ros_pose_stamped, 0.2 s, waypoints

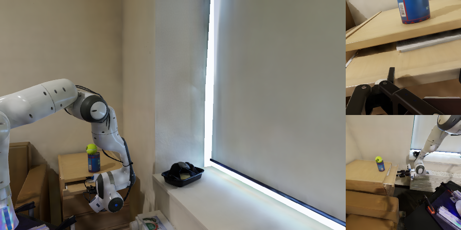R 601 131 -40, 56 82 -14, 79 -57 -22, 90. Camera -381 -818 529, 89 44 -12, 44 -90 1
pose: {position: {x: 0.6014, y: 0.1312, z: -0.0402}, orientation: {x: -0.701, y: -0.276, z: -0.542, w: 0.371}}
gripper: {position: 0.0900}

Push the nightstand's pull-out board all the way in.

pose: {position: {x: 0.6287, y: 0.1632, z: -0.0501}, orientation: {x: -0.704, y: -0.272, z: -0.544, w: 0.366}}
